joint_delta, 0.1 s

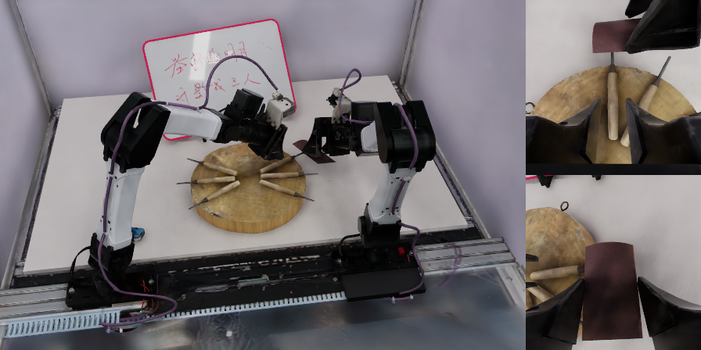R joints -3 82 28 21 -33 4, 343 -227 84, 73 51 -45, 38 -86 -35, 66. L joints -50 113 77 0 11 8, 318 -117 106, 36 -73 -58, -90 -44 0, 28. Camera -739 62 1041, 72 -10 -69, -13 -99 0

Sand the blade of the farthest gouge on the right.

R500500500500500500480 L499504504505496499501
